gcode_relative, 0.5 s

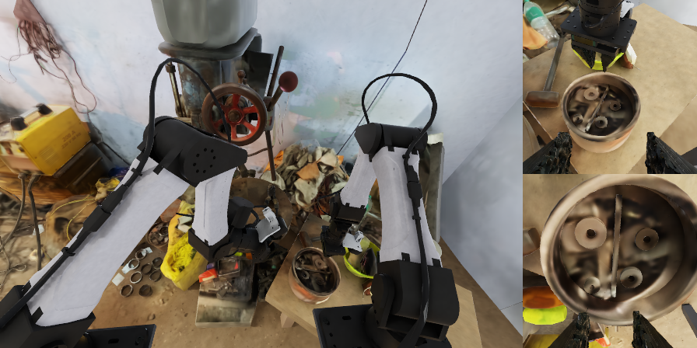R 287 -324 224, 0 -2 -100, -98 18 -1, 27. L 244 -124 374, 10 -87 -49, -99 -15 6, 46. Camera -63 -8 915, 75 -11 -65, -9 -99 6

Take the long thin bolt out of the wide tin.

T1 G91 G1 X-0.6 Y-0.2 Z-9.9 A-0.1 B0.0 C-0.3 S27.1
T2 G91 G1 X1.0 Y-4.1 Z-17.5 A-2.1 B-1.4 C-0.9 S44.8
